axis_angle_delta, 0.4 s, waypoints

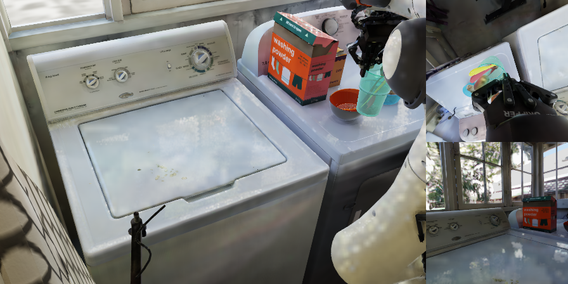R 470 -314 226, 7 -3 -100, 44 90 0, 4. Camera -266 490 774, 71 -33 -62, -42 -91 0

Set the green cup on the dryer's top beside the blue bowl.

position: 1.7 -13.5 -3.1; rotation: 0.08 0.06 -1.00 8.6; gripper: 0.0
